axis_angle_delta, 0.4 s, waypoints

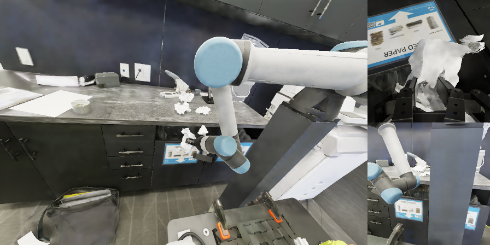R 182 371 -52, 75 13 -65, 8 96 29, 26. Camera -331 623 431, 80 -27 -53, -21 -96 18

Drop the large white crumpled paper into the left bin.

position: 1.9 0.0 -2.1; rotation: 0.85 0.37 -0.36 2.7; gripper: 0.0
